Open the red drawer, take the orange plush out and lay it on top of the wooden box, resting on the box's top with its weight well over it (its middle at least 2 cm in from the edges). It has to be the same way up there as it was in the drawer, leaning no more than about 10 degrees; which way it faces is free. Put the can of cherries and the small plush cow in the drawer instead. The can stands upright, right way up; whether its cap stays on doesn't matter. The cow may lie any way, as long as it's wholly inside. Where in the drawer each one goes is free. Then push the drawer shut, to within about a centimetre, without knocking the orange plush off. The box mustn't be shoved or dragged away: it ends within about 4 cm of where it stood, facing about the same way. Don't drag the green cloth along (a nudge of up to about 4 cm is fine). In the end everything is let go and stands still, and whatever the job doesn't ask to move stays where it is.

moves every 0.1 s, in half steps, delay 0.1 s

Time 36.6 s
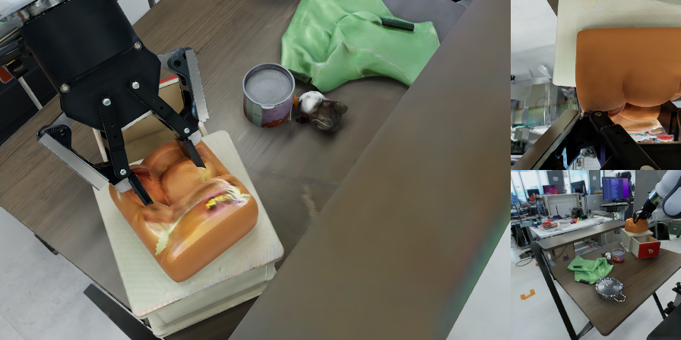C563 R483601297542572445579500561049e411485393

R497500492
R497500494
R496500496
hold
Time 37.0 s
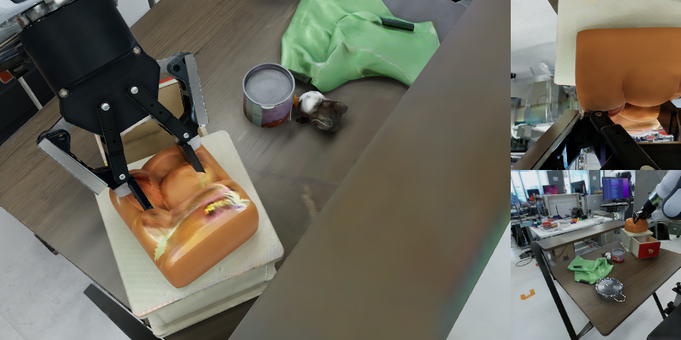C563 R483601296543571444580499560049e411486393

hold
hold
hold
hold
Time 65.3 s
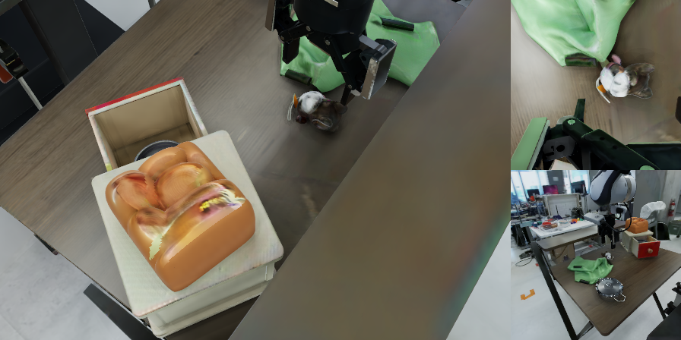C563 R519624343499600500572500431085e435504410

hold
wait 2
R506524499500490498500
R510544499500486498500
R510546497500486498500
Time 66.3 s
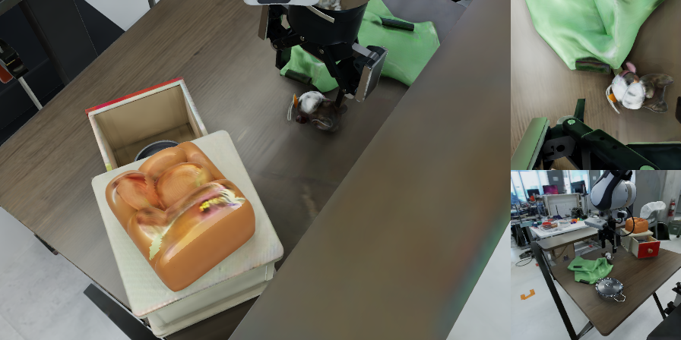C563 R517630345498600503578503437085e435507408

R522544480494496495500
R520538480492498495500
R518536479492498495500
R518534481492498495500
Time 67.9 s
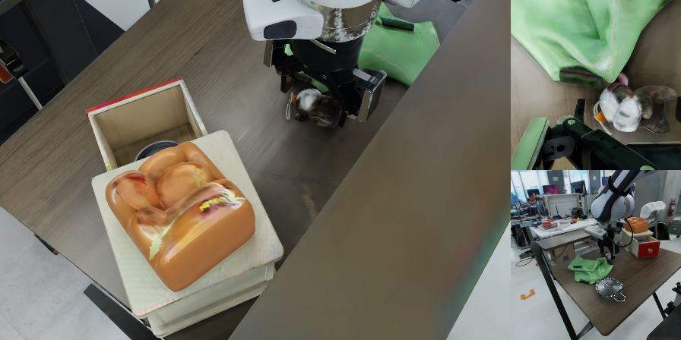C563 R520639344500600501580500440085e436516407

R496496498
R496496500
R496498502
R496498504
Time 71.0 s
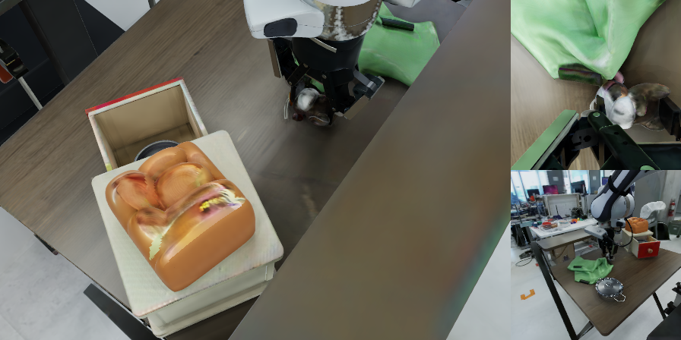C563 R519639344500600500579501439052e436516407

R500502498500500500460
R500502498500500500460
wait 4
R502476498500498500490
R502452498500496500490
R502418500500480500490
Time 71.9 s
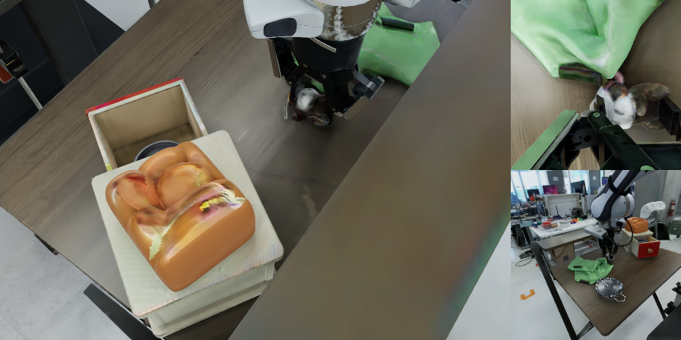C563 R519638343500600500579501439052e436515407

R500392502500464500490
R494378505502452500490
R489374511502446500490
R479386512504444500490
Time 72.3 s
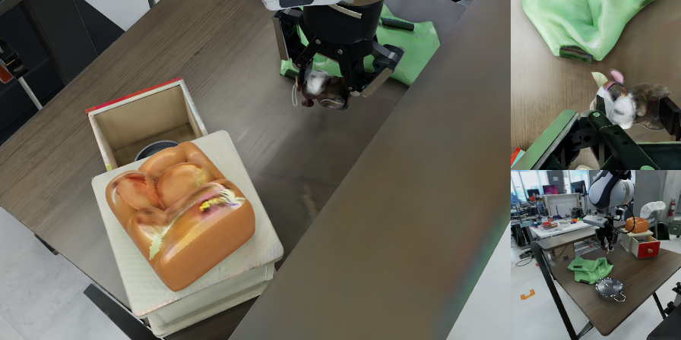C563 R521624341500600499587500451052e435507408

R469402511504442500490
R444434503506442501490
R424462495506442499490
R409482490504442498490
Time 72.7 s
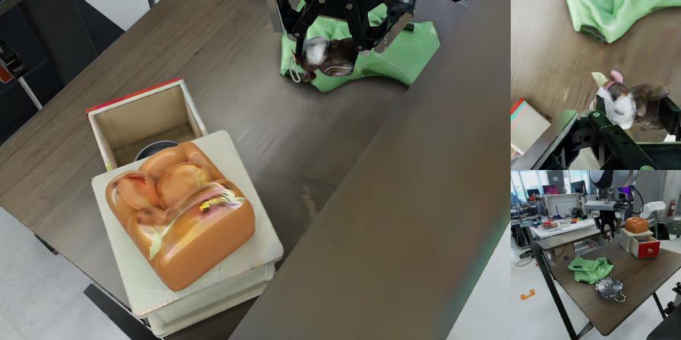C563 R518609340499600499597501475052e431496408

R405490486504440496490
R411490484503440494490
R415488487501440494490
R417486485499440494490
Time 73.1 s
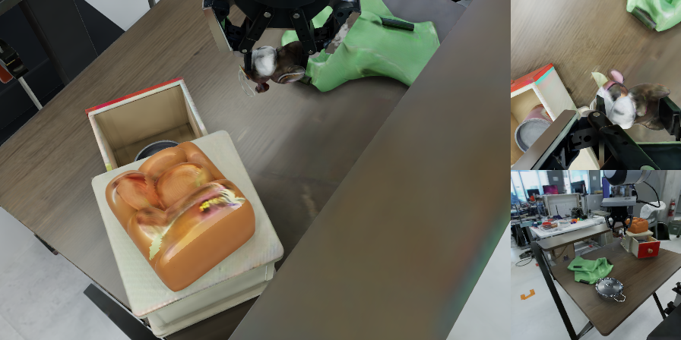C563 R503608336497600501600503502052e425488405

R419484487499440492490
R417488483499444492490
R415494481499448492490
R439496487499460492490
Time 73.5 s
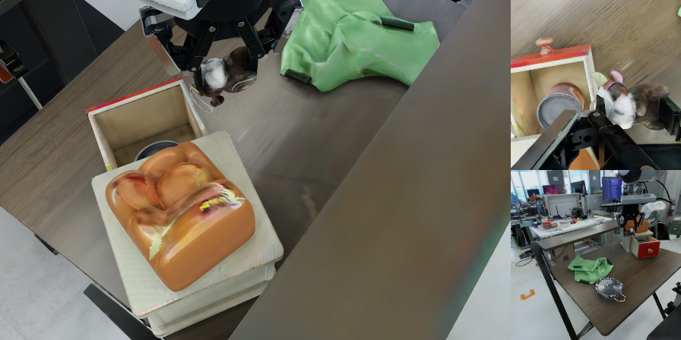C563 R490607332497600502596503528052e418482402

R443502485499464492490
R449504486497468492490
R451506484497470494490
R467504489497476494490
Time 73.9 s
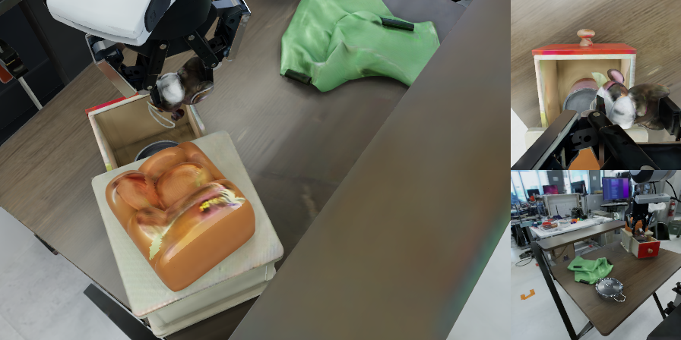C563 R480608328497600502591502542052e413478400

R473502490497478494490
R479500490495480492490
R481500488495480492490
R481500490495482492490
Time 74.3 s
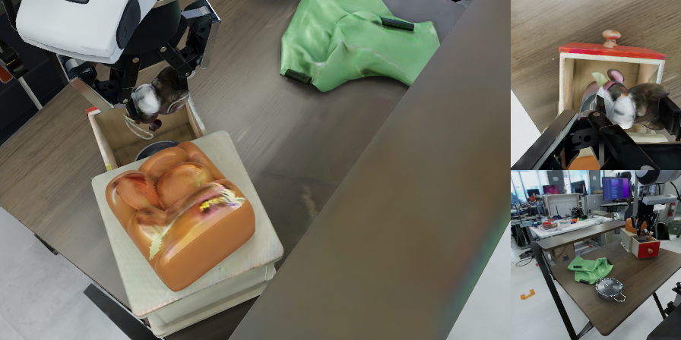C563 R474610326497600502587502549052e411478398

R485498491497484492490
R489498493497484494490
R491496491497486494490
R491496491495486494490
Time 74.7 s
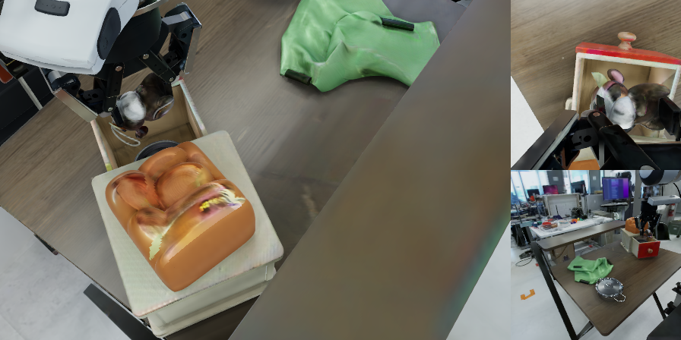C563 R470611325497600503585501553052e409477397

R493496493495486492490
R496496496495488492490
R500496498497490494490
R504494498497492494490
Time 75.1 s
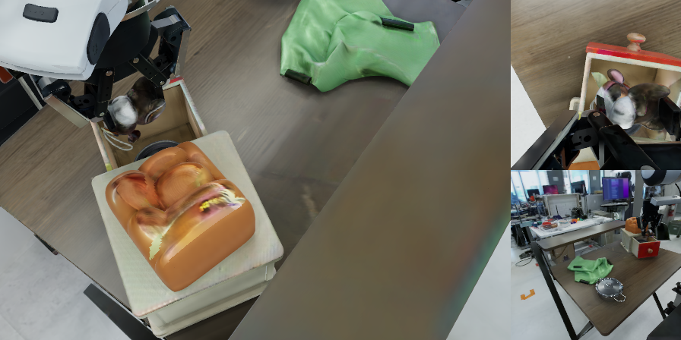C563 R468611324497600502583501556052e408477397

R506494499497492494490
R506494499497492494490
R506494499497492494490
R504494498497494494490
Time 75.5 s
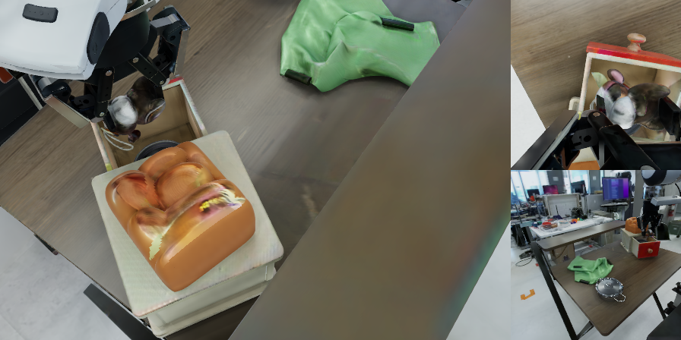C563 R469611324498600502582501557052e408477397

R502496498496496496490
hold
hold
hold
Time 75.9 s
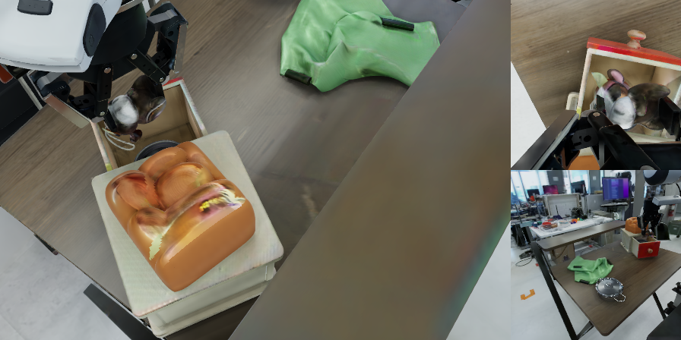C563 R469610324500600500581500559052e407476397

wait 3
R500518498500508500490
R502536498500514500490
R500552502500514500490
R500562504500512500490
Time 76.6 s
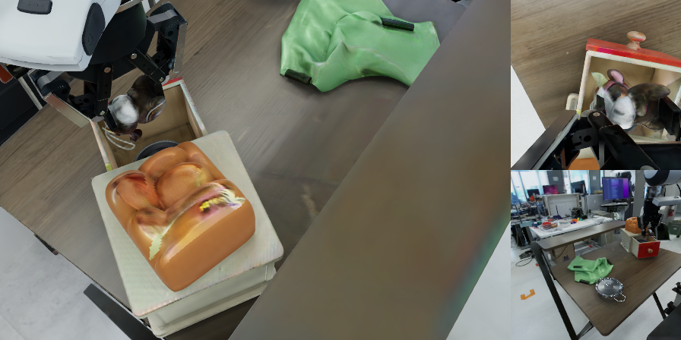C563 R469612324500600500582500558052e407476397

R499562508500510500490
R499556510500510500490
R501540506500508500490
R504534502500508502490
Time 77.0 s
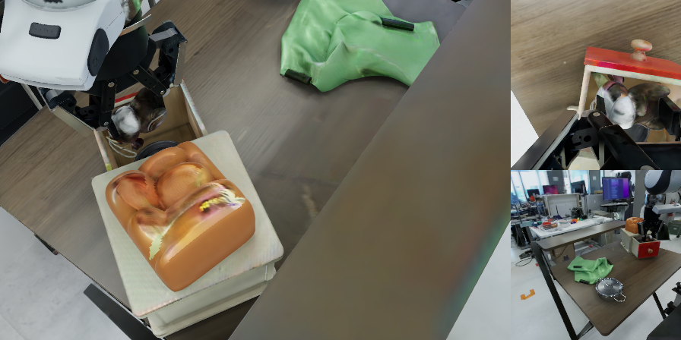C563 R467619326500600500582500557052e408479395

R506532501500508502490
R506532499500508502490
R506530497500508500490
R508530497500508500490
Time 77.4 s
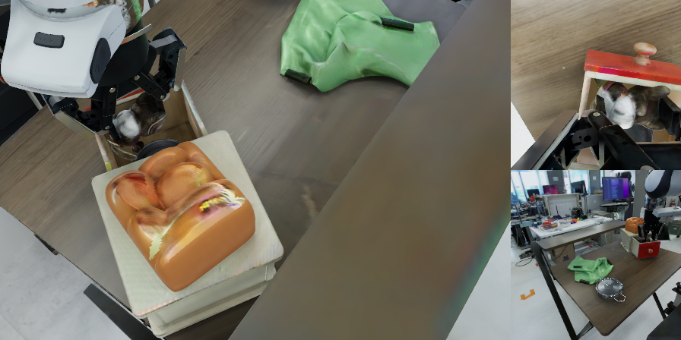C563 R467622327500600500583500556052e409480394

R508530497500506500490
R508532495500506502490
R508534495500506502490
R511530493500506502490
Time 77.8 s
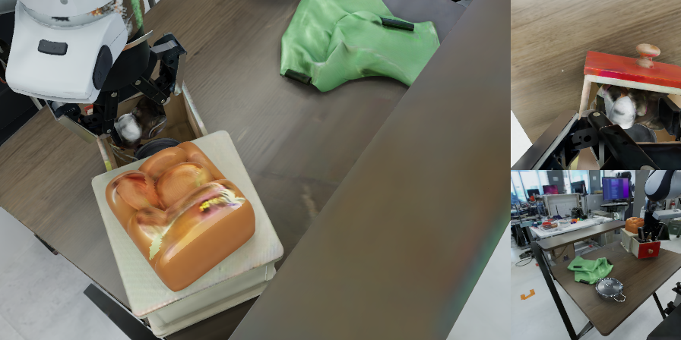C563 R467624327500600500583500556052e409481394

R511524493500506500490
R511520491500506500490
R511516493500506502490
R511514493500506502490
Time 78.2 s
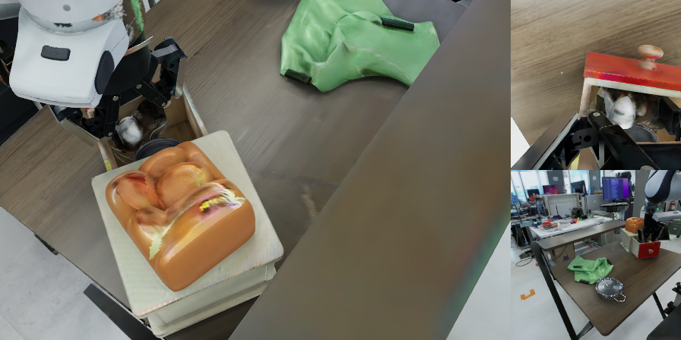C563 R467626327500600500583500556052e410482393

R511514493500506502490
R511514493500506502490
R507510493
R503506494
hold
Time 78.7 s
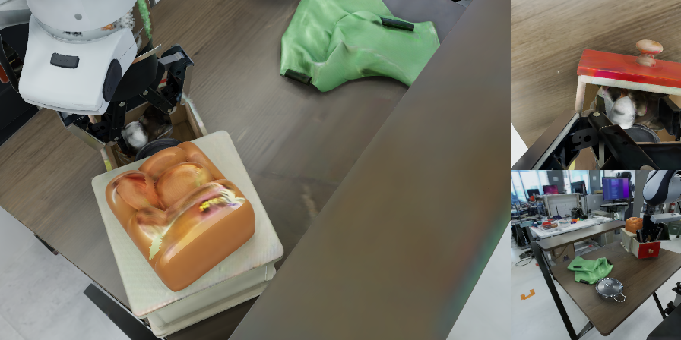C563 R468627326500600500584500554052e411484393

hold
R496498504
R496498504
R496498504
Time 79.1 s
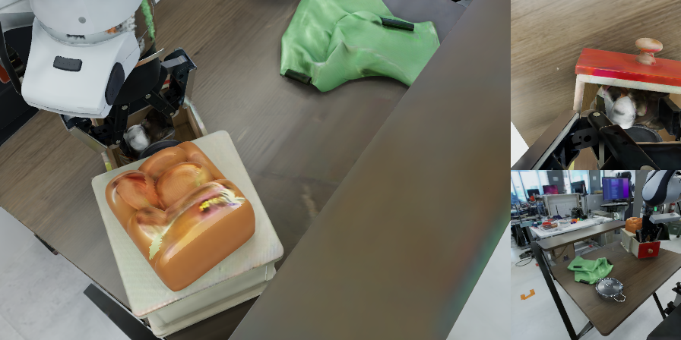C563 R468628326500600499584500554052e412485393

R496498504
R498498504
R498498504
R498498504
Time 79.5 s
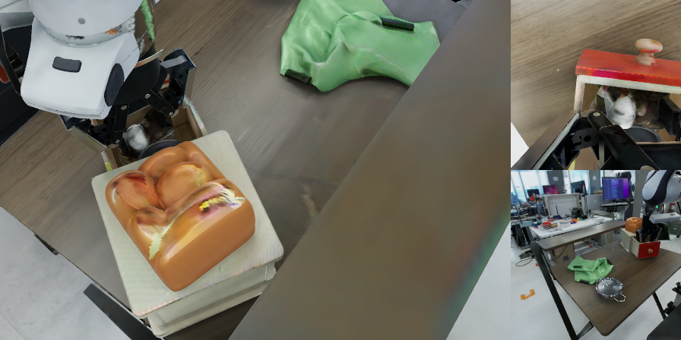C563 R468628326500600500584500554052e412485393

R498498504
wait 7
R498498502500500500514
R498498502500500500509
R498498502500500500509
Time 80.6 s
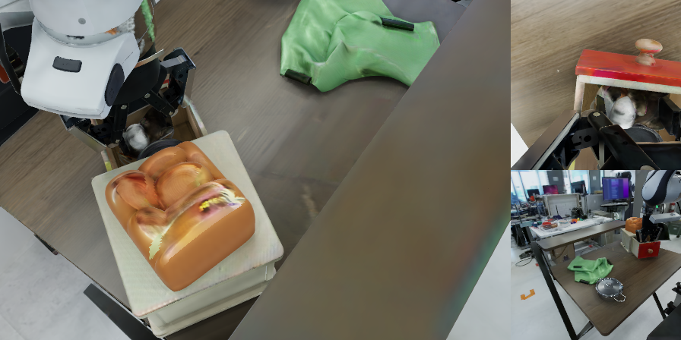C563 R468628326499600500584500554054e412485393

hold
hold
hold
hold
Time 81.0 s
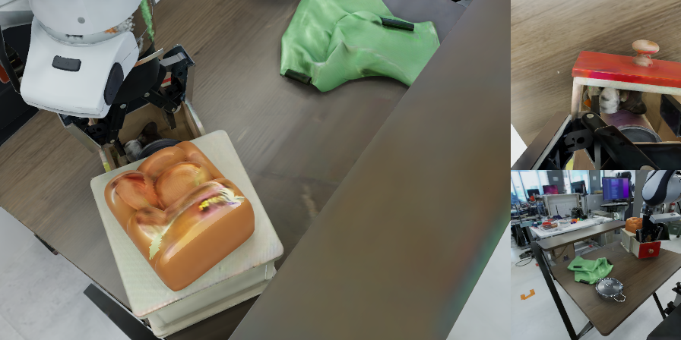C563 R468628326499600500585500553061e411485393

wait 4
R502476498
R502452500
R500432504498500498500
R497420510496502498500
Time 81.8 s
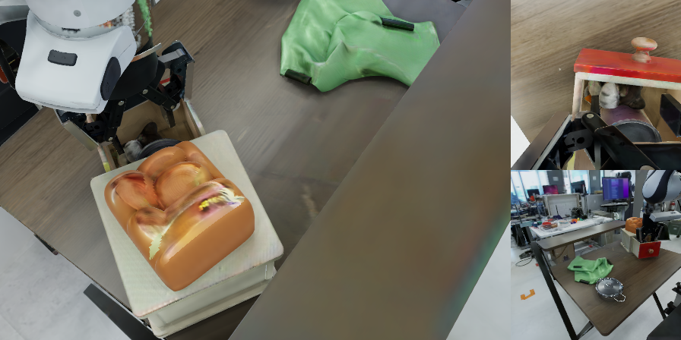C563 R468625326500600500585500553061e411483394

R498418518489510493500
R500422522483518488500
R500446520485518491500
R501470516489514493500
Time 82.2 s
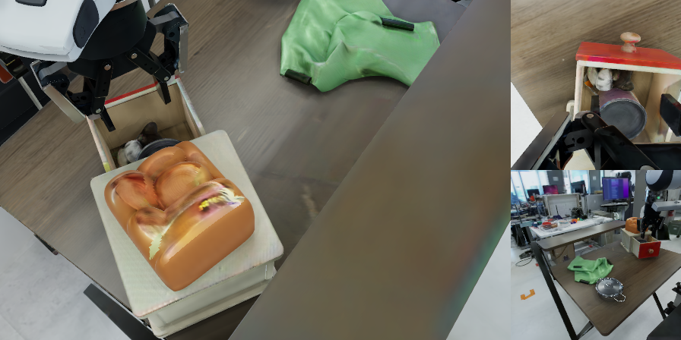C563 R468613327503600495586500551061e408475399

R499490508492510495500
R502500500494508495500
R505504494494506497500
R507502493494506497500
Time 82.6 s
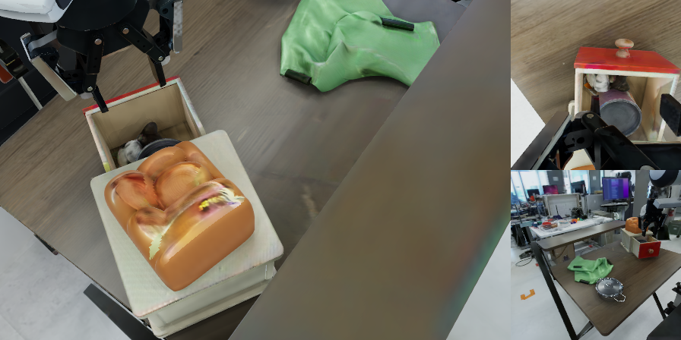C563 R468610329504600493588500548061e407471402

R508502495496504498500
R506502497
R504502496
R502502498
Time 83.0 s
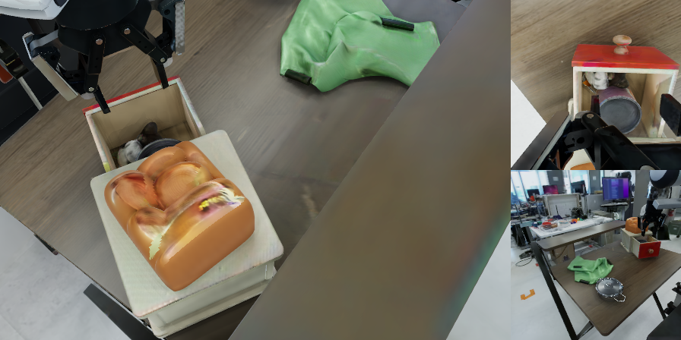C563 R468610328505599491589500546061e407471402

hold
hold
hold
hold
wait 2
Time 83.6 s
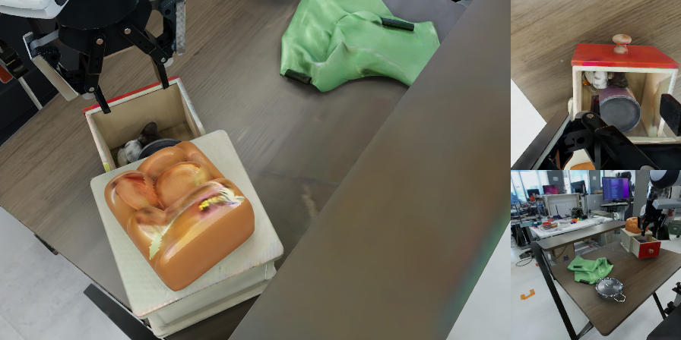C563 R468610328505599491589500546061e407471402

hold
hold
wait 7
R488502523490502495500
R476506550483506490500
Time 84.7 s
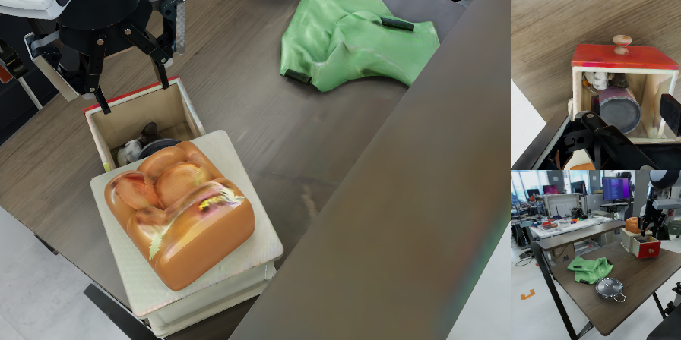C563 R469610328505599490589500546061e407471403

R459508579475506488500
R455500580481506492500
R449500584475506490500
R447504582469508485500
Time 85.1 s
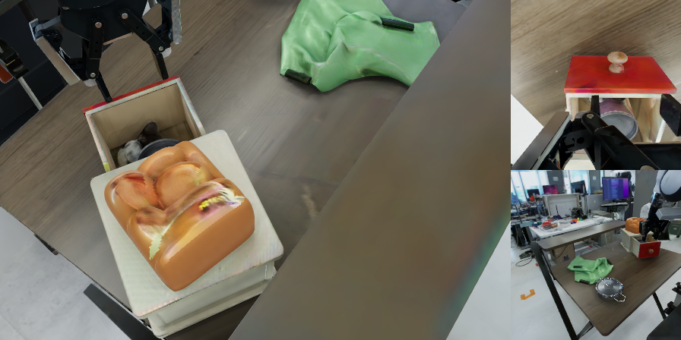C563 R467614335511597479590500544061e410469407

R450502564475506490500
R462528545477504490500
R477550514477504490500
R483564492475504490500
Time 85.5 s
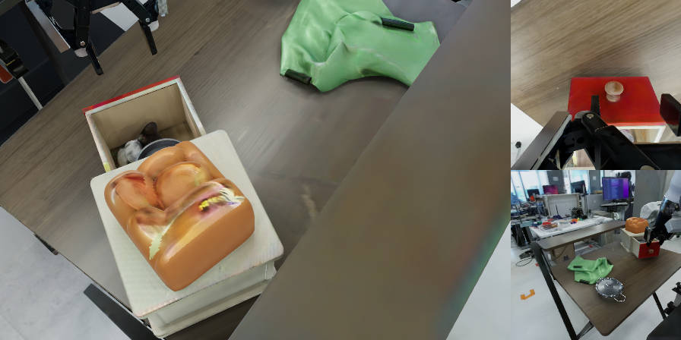C563 R463617345517592466590499543061e416470414

R493564459478504494500
R508556434480504496500
R524530406486504499500
R536510391488504499500
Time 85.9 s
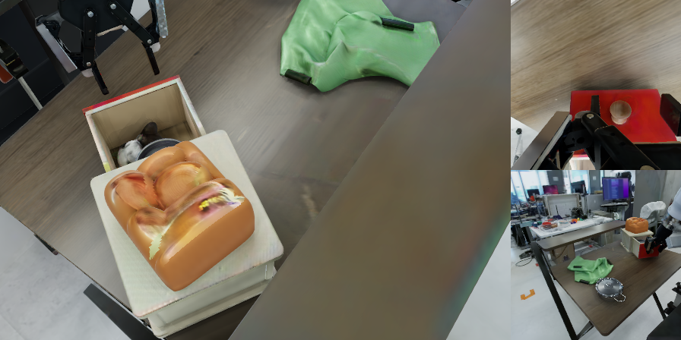C563 R463627343521589458591499542061e425480413

R531498402492502499500
R526498404
R524500410
R525502418
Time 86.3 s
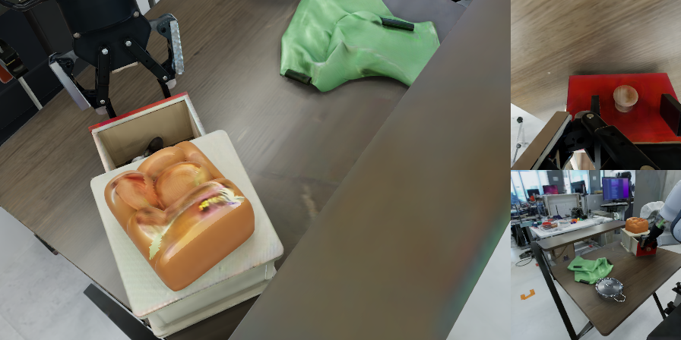C563 R468627330522586454591498541061e426486409

R522502428
R517504437
R514504449501498506500
R510504459501498506500
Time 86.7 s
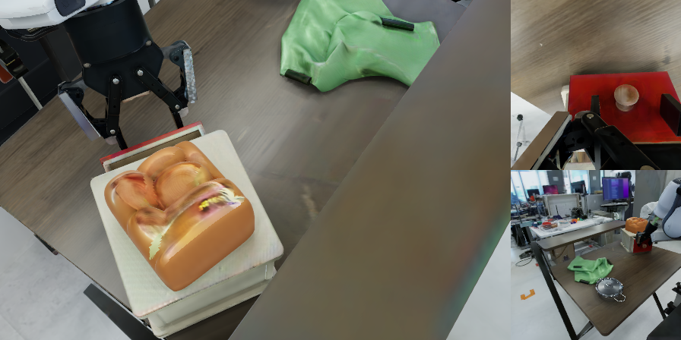C563 R472627321522586454592498540061e425488404

R507504464501496506500
R505504468501496506500
R503502470501496506500
R501502470501496506500
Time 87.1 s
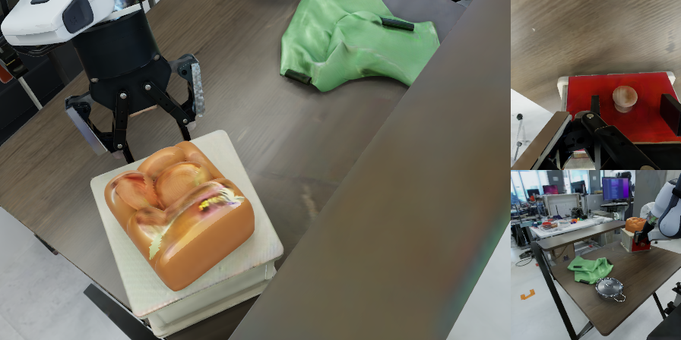C563 R474627317522586454592497540061e425490403

R501502470501496508500
R498502474501496508500
R498502480501496508500
R495502484501496506500
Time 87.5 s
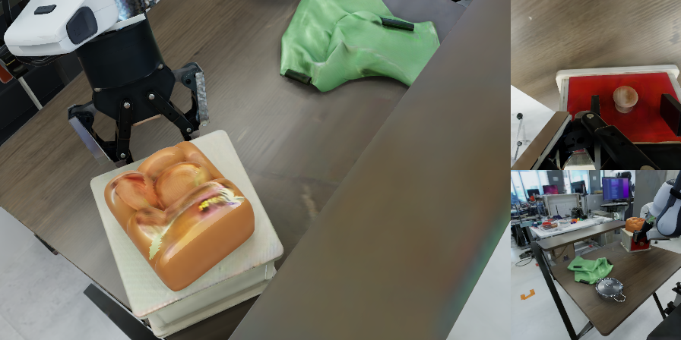C563 R476627314522586454592498540061e424491401

R493500487501496506500
R493500489501496506500
R493500489501496506500
R493500491501496506500
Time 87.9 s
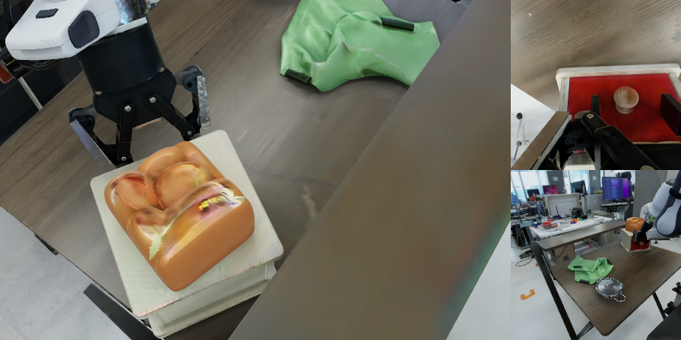C563 R476627314522586454592498540061e424492401

R495498494
R496498498
hold
hold
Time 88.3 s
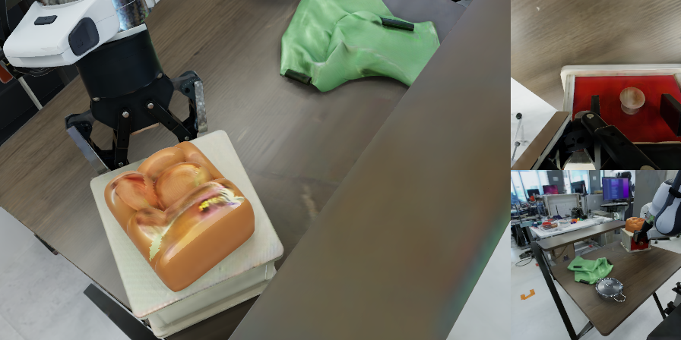C563 R475628312521587454591500542061e423492400

R500496502
R500496502
R500496502
R500496502
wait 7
R490488523
R480478542
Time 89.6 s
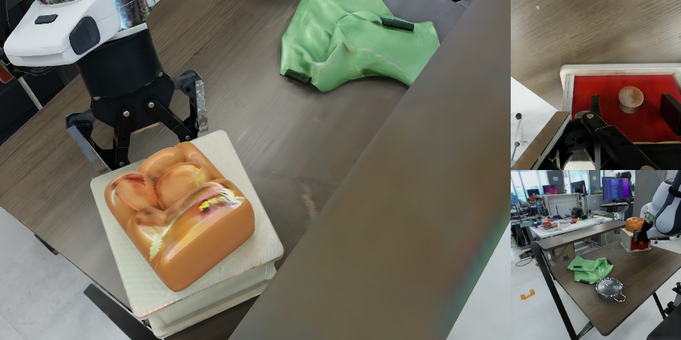C563 R475627312520587455591500542061e423491401

R473454562500500500510
R468434571498500500510
R464410571498500500525
R462394571496500498517
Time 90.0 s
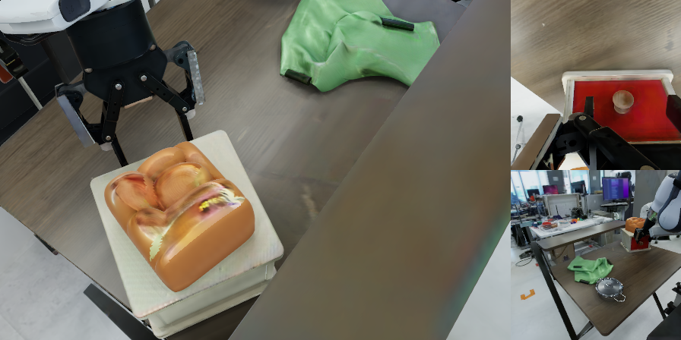C563 R473622319520587456591500541071e422485405

R467418553496500498516
R473446536498500498507
R480474518
R483492507
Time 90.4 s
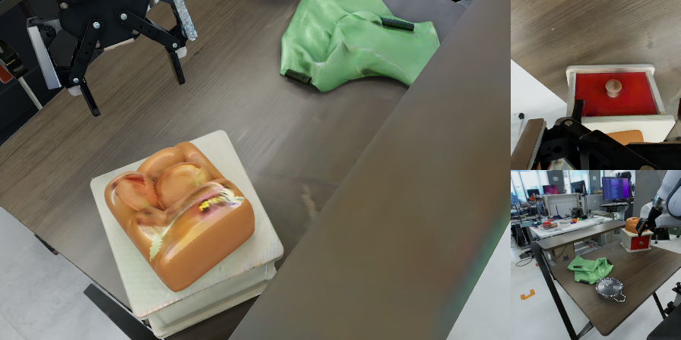C563 R470611327521587456591499541088e419474412

R490500499
R492500497
R496498496
R500496496
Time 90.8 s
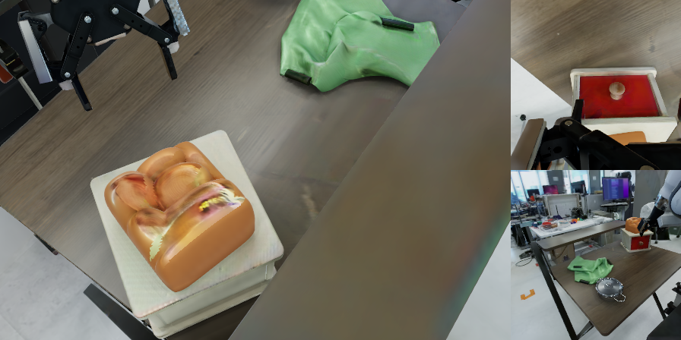C563 R468611327520588456591500541088e418473412

R502498498
hold
hold
hold
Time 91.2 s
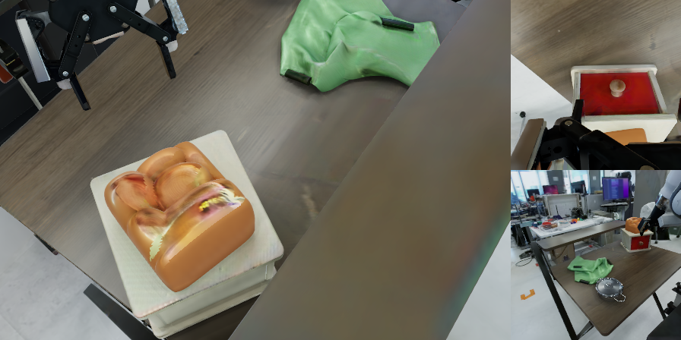C563 R468610327521587455591500541088e418473412

hold
hold
hold
hold
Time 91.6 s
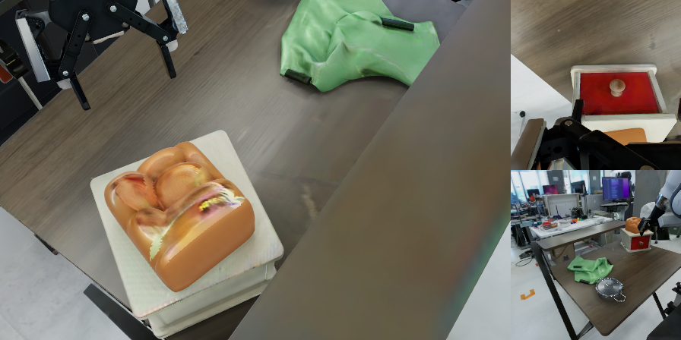C563 R468610327521587455591500541088e418473413

hold
hold
hold
hold
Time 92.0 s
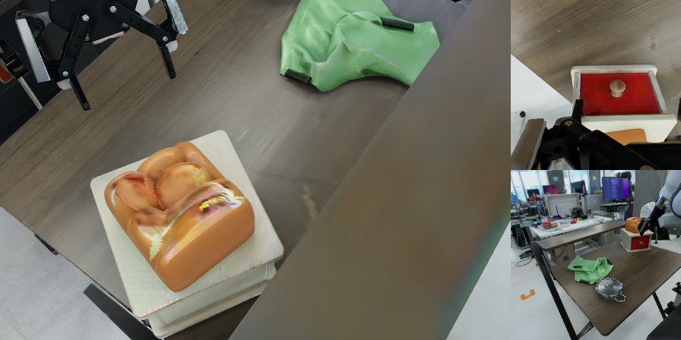C563 R468610327521587455591500542088e418473412

hold
hold
hold
hold
